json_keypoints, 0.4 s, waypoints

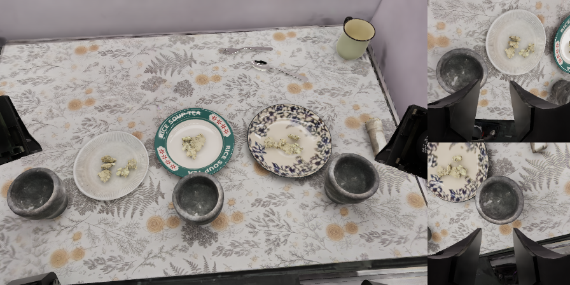R 248 -326 217, 57 1 -82, -26 -95 -19, 39. L 251 335 221, 59 1 -81, 30 -93 20, 40. Camera -11 -11 746, 47 1 -88, 2 -100 0
{"right": {"points": [179.4, -327.5, 315.5, 255.4, -298.4, 222.5, 239.8, -354.4, 211.0]}, "left": {"points": [180.0, 333.8, 318.1, 259.7, 307.4, 227.2, 242.1, 363.1, 215.2]}}

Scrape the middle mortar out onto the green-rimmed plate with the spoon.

{"right": {"points": [179.4, -327.5, 315.5, 255.5, -298.0, 222.6, 239.7, -354.7, 211.0]}, "left": {"points": [177.4, 333.1, 316.8, 256.1, 306.5, 225.1, 238.1, 362.9, 213.2]}}
